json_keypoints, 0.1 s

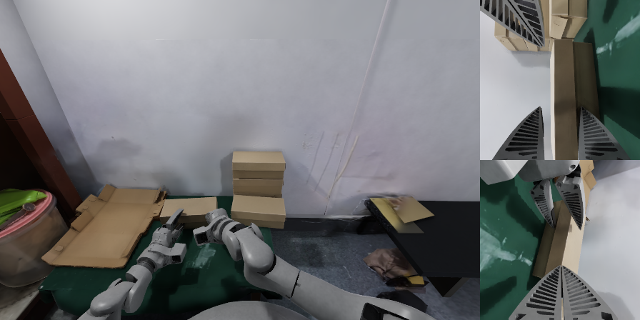R 613 155 114, 75 41 -52, 46 24 86, 0. L 641 280 79, 97 -17 -14, -14 2 -99, 67. Base. Camera 33 26 714, 87 0 -49, 0 -100 0
{"right": {"points": [522.9, 105.2, 175.9, 608.4, 152.4, 105.3, 617.5, 157.2, 122.5]}, "left": {"points": [524.2, 300.4, 95.6, 635.0, 280.7, 35.5, 647.2, 278.5, 121.7]}, "base": [0.0, 0.0, 0.000]}

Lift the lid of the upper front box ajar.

{"right": {"points": [523.4, 105.1, 176.2, 608.9, 152.3, 105.7, 618.0, 157.1, 122.8]}, "left": {"points": [526.6, 298.6, 112.4, 637.6, 278.5, 52.2, 649.5, 276.2, 139.7]}, "base": [-0.1, 0.0, 0.000]}
